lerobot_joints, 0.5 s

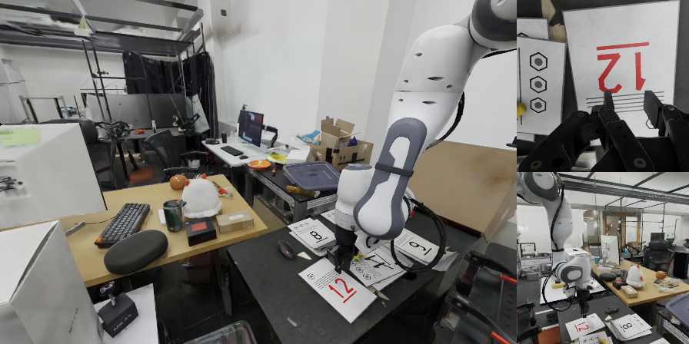R joints 7 45 -1 -132 1 176 15, 464 47 85, -2 -1 -100, 19 98 -1, 37. Camera 241 588 615, 72 -60 -36, -64 -77 0
{"j1.pos": 7.1, "j2.pos": 44.6, "j3.pos": -1.4, "j4.pos": -132.2, "j5.pos": 0.5, "j6.pos": 175.9, "j7.pos": 14.8, "grip.pos": 43}

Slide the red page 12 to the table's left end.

{"j1.pos": 7.2, "j2.pos": 54.7, "j3.pos": -1.3, "j4.pos": -125.5, "j5.pos": 0.7, "j6.pos": 180.2, "j7.pos": 14.9, "grip.pos": 0}
